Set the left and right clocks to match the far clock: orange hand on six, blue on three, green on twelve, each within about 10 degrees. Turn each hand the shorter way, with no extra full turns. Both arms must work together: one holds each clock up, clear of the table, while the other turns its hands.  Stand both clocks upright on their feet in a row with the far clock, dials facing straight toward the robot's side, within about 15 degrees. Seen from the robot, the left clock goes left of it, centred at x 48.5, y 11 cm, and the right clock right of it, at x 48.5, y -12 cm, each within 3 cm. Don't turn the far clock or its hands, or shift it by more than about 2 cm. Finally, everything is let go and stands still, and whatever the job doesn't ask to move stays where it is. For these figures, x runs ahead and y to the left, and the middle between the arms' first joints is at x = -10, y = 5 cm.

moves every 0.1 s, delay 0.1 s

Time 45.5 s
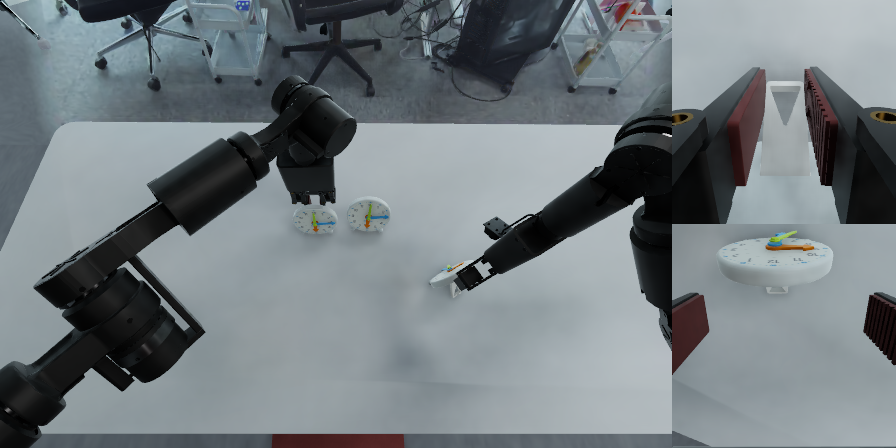C562 R565657308496600507587500550087e620619274 L490679353505599510600495499022e438590280

hold
hold
hold
R499505498 L499500500500500500540
R499510496 L500500500500500500540
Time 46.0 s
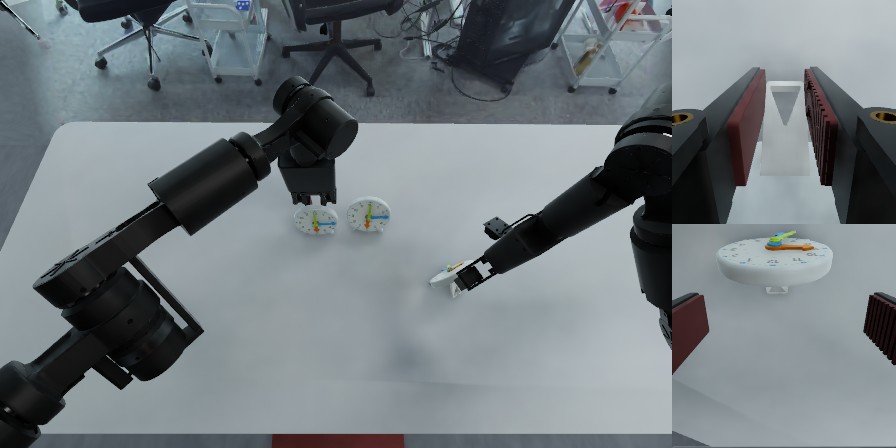C562 R564657307496600508586500550087e620620273 L490680353505599510600495500024e438589280

R499520493 L500500500500500500540e504496499
R498528492 L500499500500500500540
R499533495499499500460e514510487 L500499501500500500526e504496499
R499536498499499500460e515508487 L500499501500500500516e504496499
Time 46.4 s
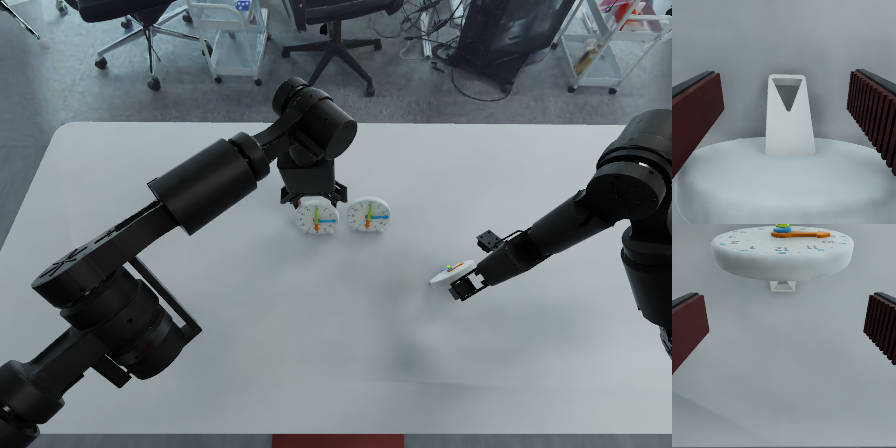C562 R563667305495600508586500551079e623624269 L490680353505599510600495500080e437589280

R500532500500500499467 L500498500500500500505
R500528501500501500487 L500496500
R500521501 L500488500
R500516500 L500480500
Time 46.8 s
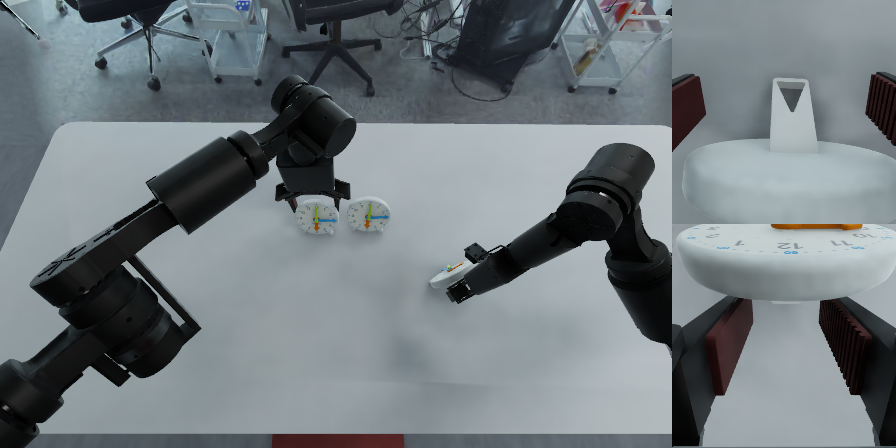C562 R563679306495600508586500551043e626627264 L490678353505599510600495500085e437588281

R500510500 L500470501
R500507500 L500462501
R500503500500500499460e504496503 L500460501
R500501499500500499460e505495504 L500460501
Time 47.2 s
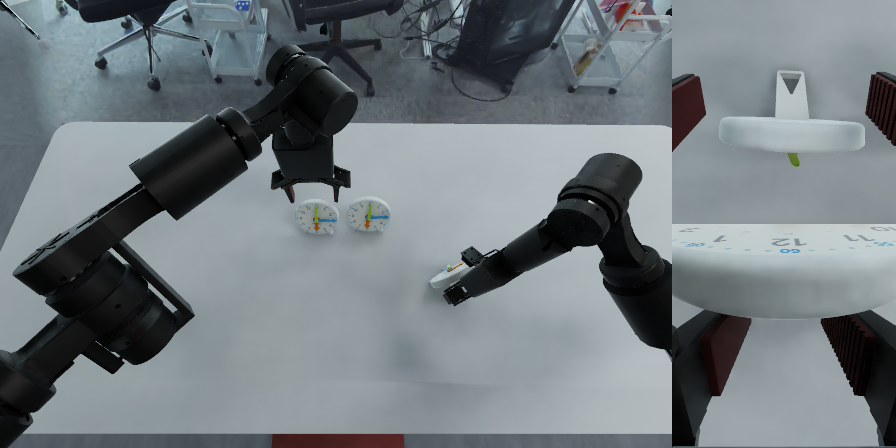C562 R563682305496600507587500550033e627628263 L489664353504599510600496500085e435584282

R501500500500499500467 L501472501
R501500500500499500479 L501481500
R501500500500500500479 L501491500
R500500500500500500479 L500497500
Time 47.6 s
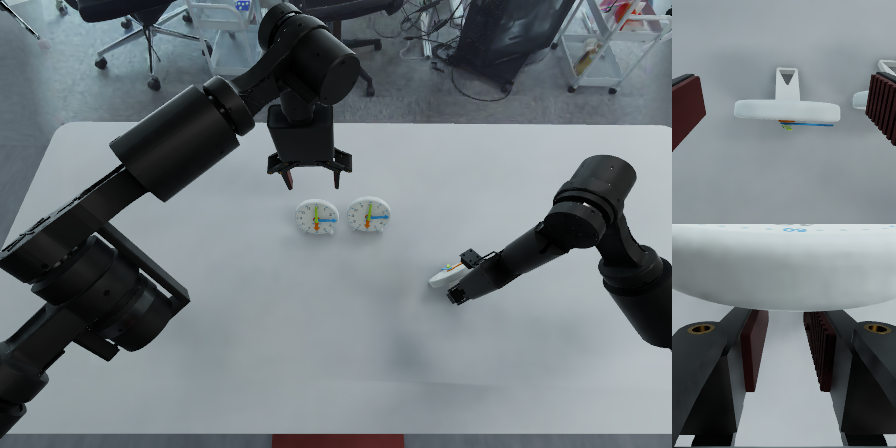C562 R563682305496600507586500551022e628627264 L489656353505599510600495500085e435579284

hold
hold
hold
hold
